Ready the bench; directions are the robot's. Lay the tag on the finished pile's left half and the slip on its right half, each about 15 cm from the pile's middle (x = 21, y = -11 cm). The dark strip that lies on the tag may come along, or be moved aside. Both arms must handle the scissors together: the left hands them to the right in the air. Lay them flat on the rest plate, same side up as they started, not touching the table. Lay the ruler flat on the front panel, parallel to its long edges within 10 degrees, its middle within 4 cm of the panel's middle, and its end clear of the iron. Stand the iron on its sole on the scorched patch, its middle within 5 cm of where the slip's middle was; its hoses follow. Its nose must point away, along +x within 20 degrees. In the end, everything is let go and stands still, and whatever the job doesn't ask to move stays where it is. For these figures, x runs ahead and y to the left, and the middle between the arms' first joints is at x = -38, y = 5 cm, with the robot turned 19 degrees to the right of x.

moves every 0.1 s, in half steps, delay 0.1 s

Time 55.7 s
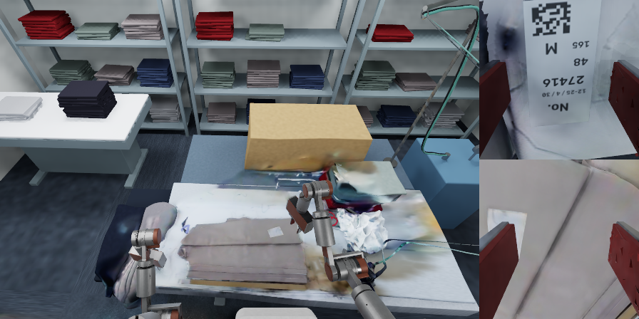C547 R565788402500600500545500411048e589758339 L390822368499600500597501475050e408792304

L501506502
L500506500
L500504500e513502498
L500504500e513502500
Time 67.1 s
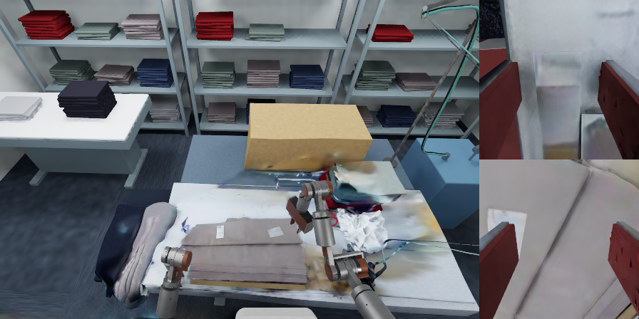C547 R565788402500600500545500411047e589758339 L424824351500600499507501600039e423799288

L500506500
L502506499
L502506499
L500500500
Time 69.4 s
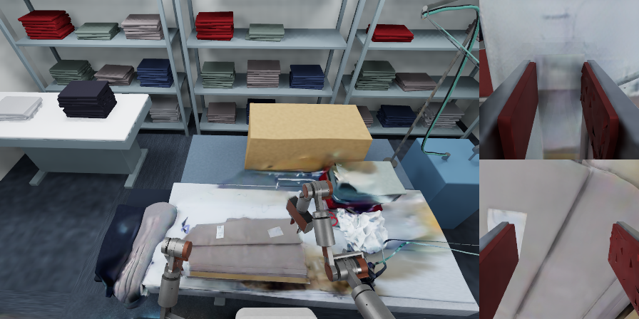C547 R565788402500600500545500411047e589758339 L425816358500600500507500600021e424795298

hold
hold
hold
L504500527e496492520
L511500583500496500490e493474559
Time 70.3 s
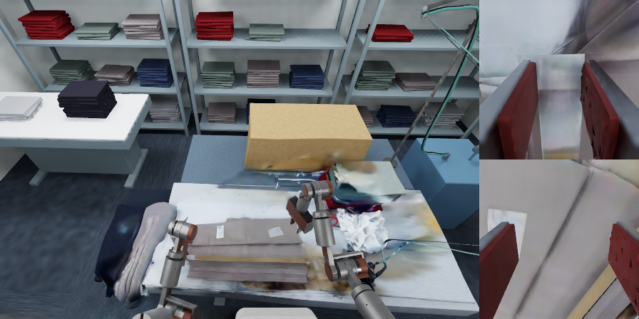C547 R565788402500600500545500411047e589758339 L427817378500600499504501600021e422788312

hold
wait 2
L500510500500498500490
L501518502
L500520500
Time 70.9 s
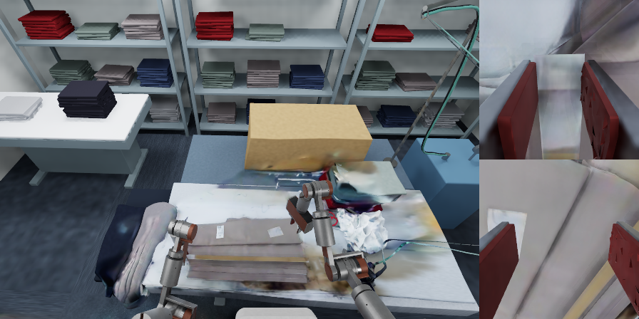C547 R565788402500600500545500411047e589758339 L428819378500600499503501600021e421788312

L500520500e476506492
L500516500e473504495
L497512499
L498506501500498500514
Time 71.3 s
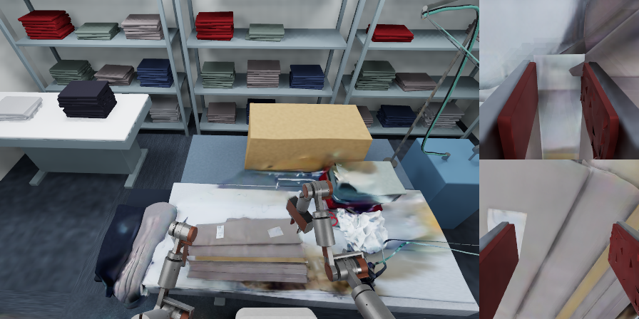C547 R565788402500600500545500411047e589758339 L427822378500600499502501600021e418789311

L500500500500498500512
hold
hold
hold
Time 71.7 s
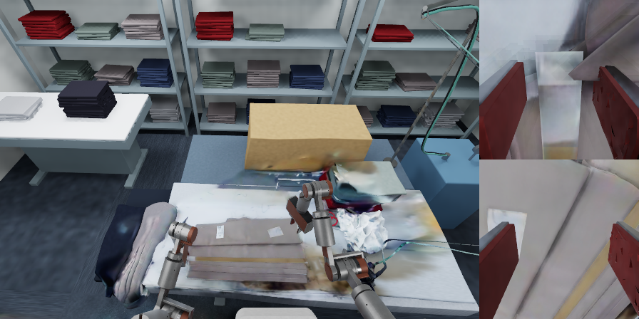C547 R565788402500600500545500411047e589758339 L427822378500600499502501600033e418788312

hold
L497476504
L494450510
L483436528
L472432542e469458559
L472438540e466460554
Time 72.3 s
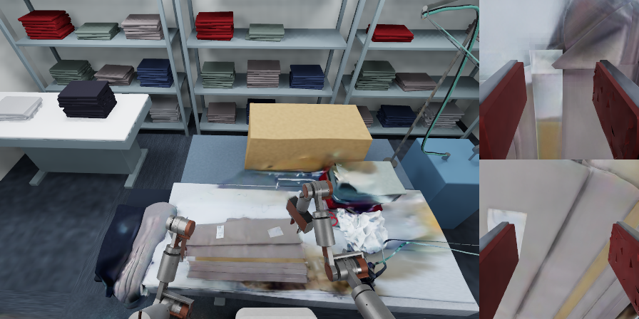C547 R565788402500600500545500411047e589758339 L424810383500600499502501600033e417784318

L476448534
L489474519
L496492506
hold
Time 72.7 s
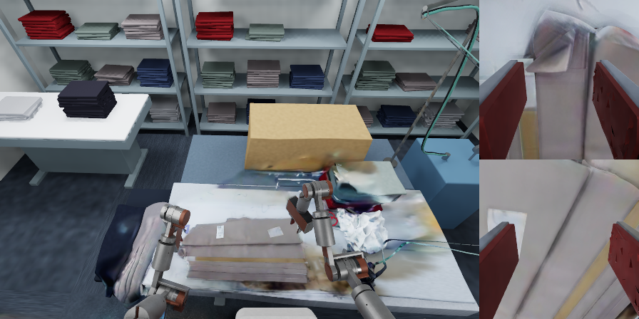C547 R565788402500600500545500411047e590758339 L421803388500600499502501600033e413779325

hold
R504498500500496500500e507502501
R521498503501490502500e523506502
R546498507504484505500e546512504
R568498507507476505500e571518504
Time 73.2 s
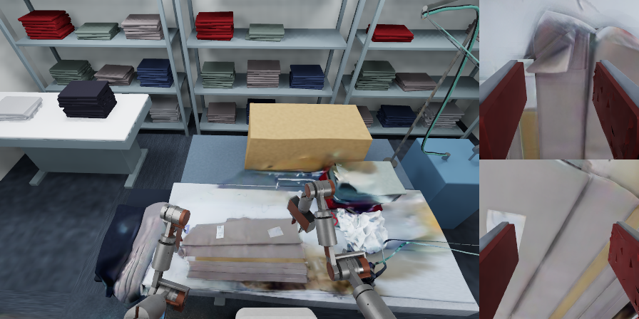C547 R569787403498600502552503414047e596759340 L421803388500600499502501600033e413779325

R586496503506468504500e588518502
R598496495506460504500e603518497
R607496487508454503500e617518490
R617496475508450498500e626518482
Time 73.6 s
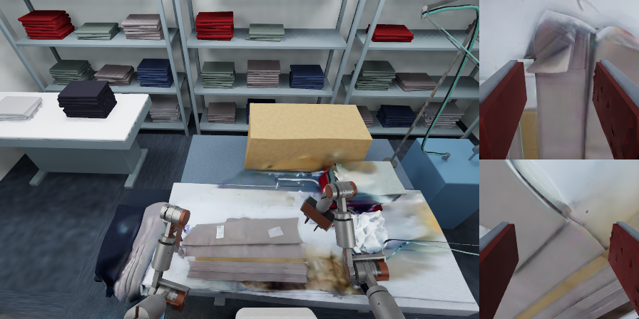C547 R589785403493600507576509435047e616762339 L421803388500600499502501600033e413779325

R619496461507446497500e631512473
R615496447506442495500e631508464
R611498436503440492500e630502456
R605500428500442491500e622496448
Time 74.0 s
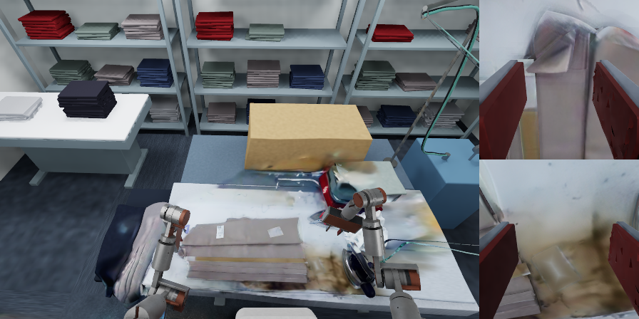C547 R613784392494599509597508477047e643764332 L421803388500600499502501600033e413779325

R595502421497444490500e611492445
R585502419496448491500e599488444
R572502423494456492500e584486449
R557502433493464495500e565486456
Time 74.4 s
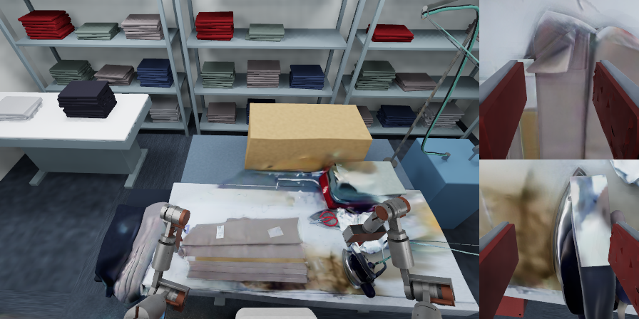C547 R631785374498600504599501517047e664762321 L421803388500600499502501600033e413779325

R540500450494472496500e546490467
R524500471496486497500e526492481
R508500489e510496493
hold
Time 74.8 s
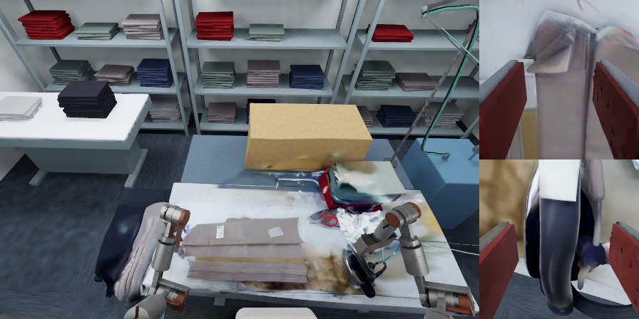C547 R636785367500600501595500530047e672761315 L421803388500600499502501600033e413779325

hold
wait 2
R501510493
R502520486499502498500
R502524486499504498500
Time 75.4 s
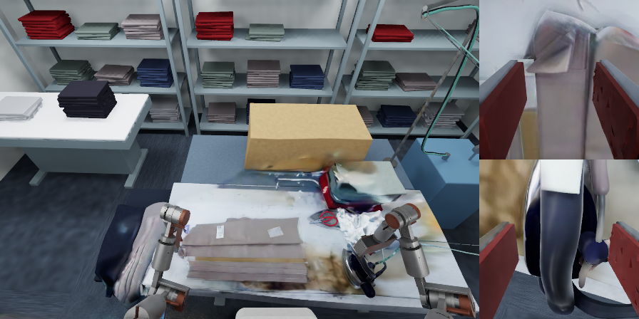C547 R636787365500600500595499530047e672762314 L421803388500600499502501600033e413779325

R502522486500506500500
R502524490
R500526496e516500481
R501516497e516494488
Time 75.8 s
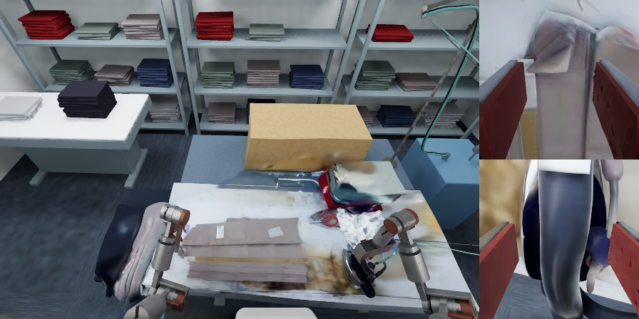C547 R636792363501600500596499527047e674764310 L421803388500600499502501600033e413779325

R502514499
R500518500
R500516500
R500514500
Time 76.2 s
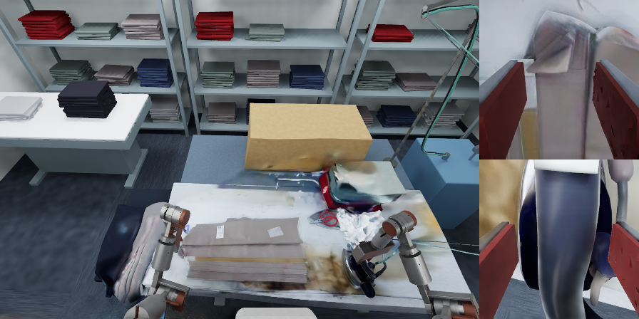C547 R636795363501600501596499527047e675764308 L421803388500600499502501600033e413779325

R500514500
R499514498
R502512499
R502506499500500500460
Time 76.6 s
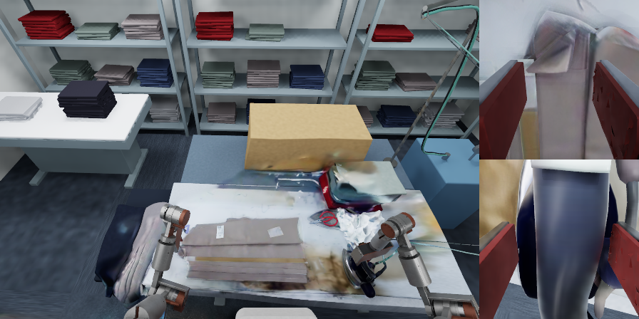C547 R636798363501600501596499527047e675765307 L421803388500600499502501600033e413779325

R500502500500500500460
R498502501500500500472
R500500500500500500472
R500500500500500500472
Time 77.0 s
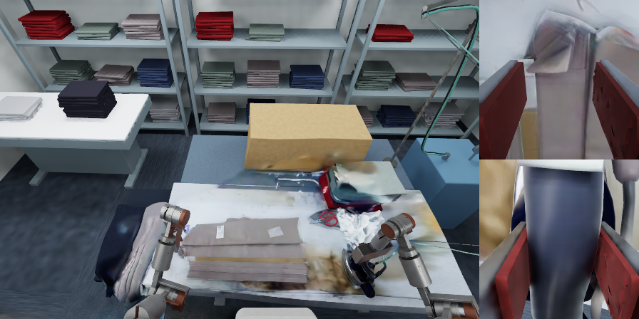C547 R637798363501600501596499527029e676765307 L421803388500600499502501600033e413779325

R500488500
R500476500
R499474498
R498470501
R499482503e506486508
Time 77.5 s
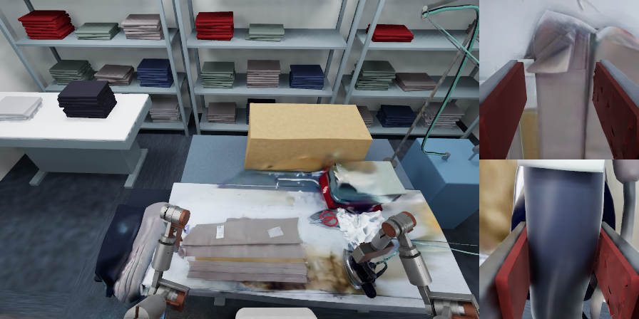C547 R637794363501600500596499527029e676764308 L421803388500600499502501600033e413779325

R501496502e509490500
hold
hold
hold
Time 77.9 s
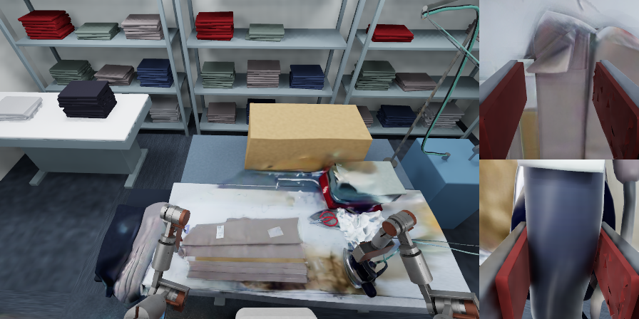C547 R637794363501600500596499528029e676762309 L421803388500600499502501600033e413779325

R488498503
R478498506
R475498508
R475500508500498500490
R475500508
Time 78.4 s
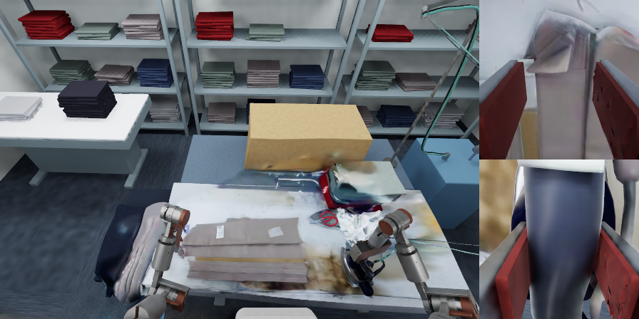C547 R632794364501600500596499528029e673763312 L421803388500600499502501600033e413779325

R475498508
R475498508501498502490
R475500508
R474500506
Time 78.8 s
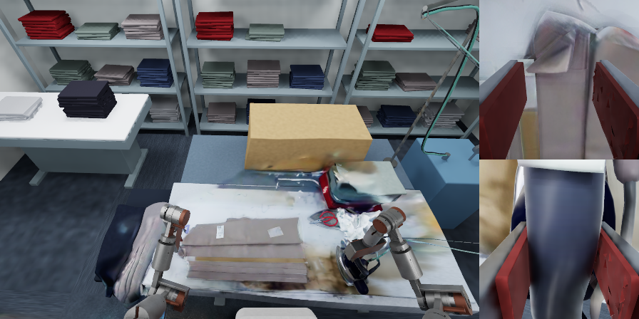C547 R627794366501600500596499528029e670764315 L421803388500600499502501600033e413779325

R472498507500498500490
R475498508
R475498508
R475500508500498500490
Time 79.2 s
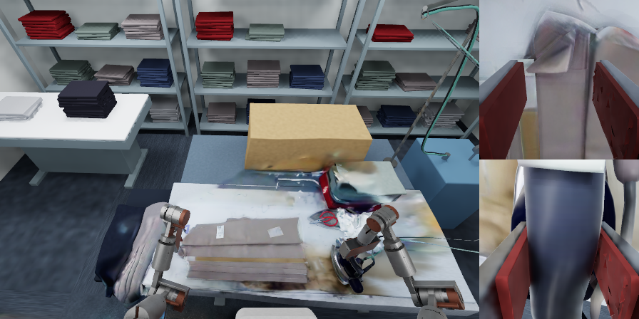C547 R621793367501600500596499529029e666764318 L421803388500600499502501600033e413779325

R475500508
R475500508
R475500508
R475498508500498500490
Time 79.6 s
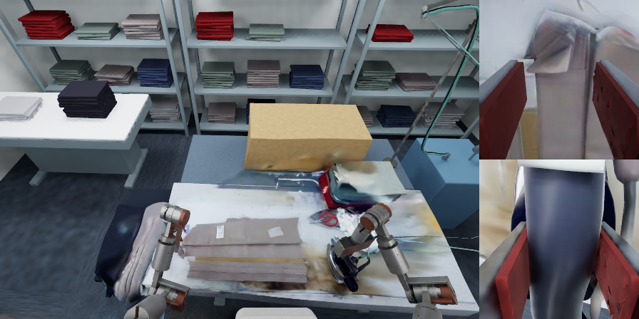C547 R616794369501600500595499530029e662764322 L421803388500600499502501600033e413779325

R475498508
R472500507500498500490
R474500506
R475500508501498502490
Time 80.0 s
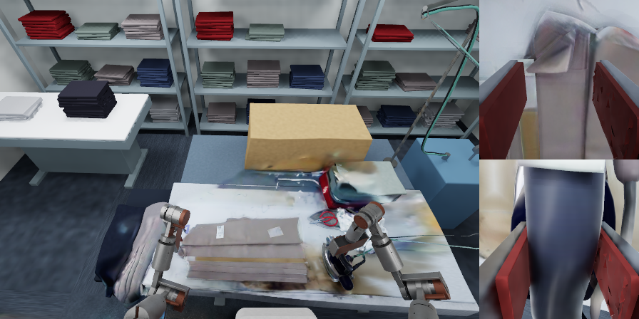C547 R611793370501600500595499531029e658765324 L421803388500600499502501600033e413779325

R475500508
R477504507
R478510506
R488516503
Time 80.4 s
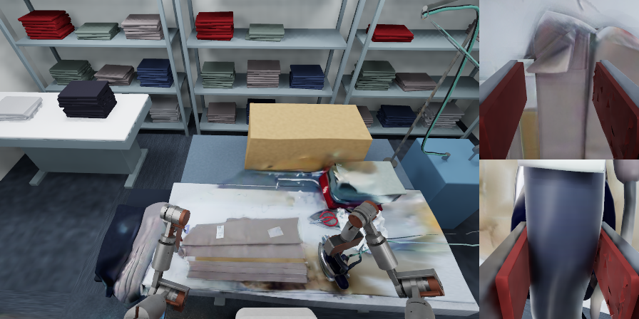C547 R606795371501600500595500531029e655765326 L421803388500600499502501600033e413779325

R496520502
R500516500
R499510498
R500510500
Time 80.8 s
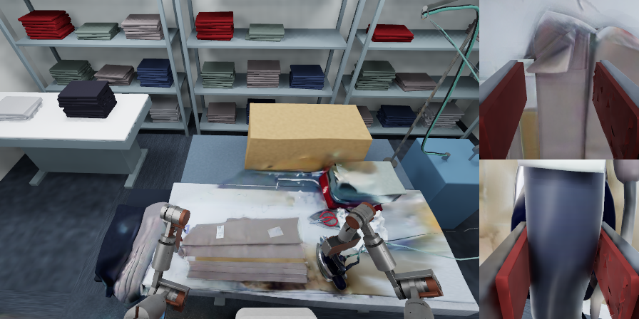C547 R605798371500600500595500531029e654767325 L421803388500600499502501600033e413779325

R500508500
R500504500500498500517e492508497
R498502501500498500517e490508498
R497502499500500500510
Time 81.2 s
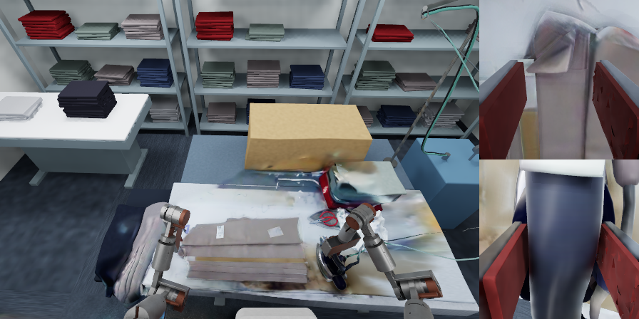C547 R605798372500600501595500532045e653767325 L421803388500600499502501600033e413779325

hold
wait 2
R500468500
R500436500
R469426508
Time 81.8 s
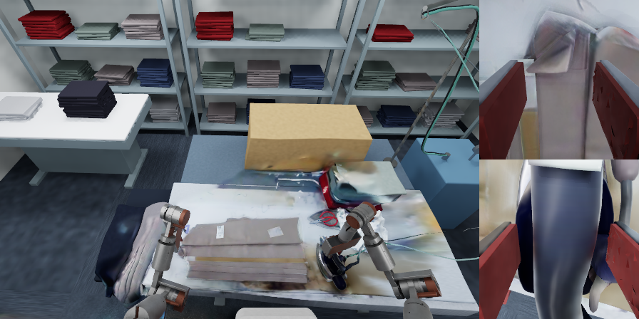C547 R605792372500600500595500532045e650765328 L421803388500600499502501600033e413779325

R440426513
R437436512
R443446510
R469472506
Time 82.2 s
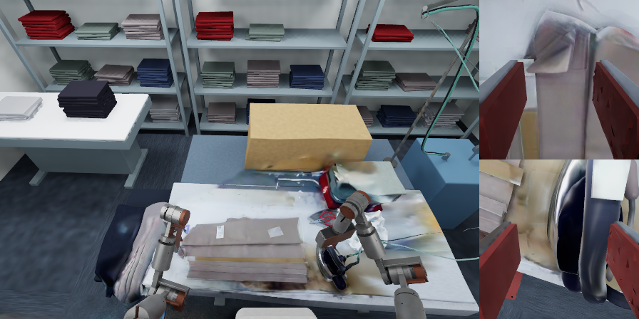C547 R593778374500600500595500532045e642759337 L421803388500600499502501600033e413779325

R492494502
hold
hold
hold
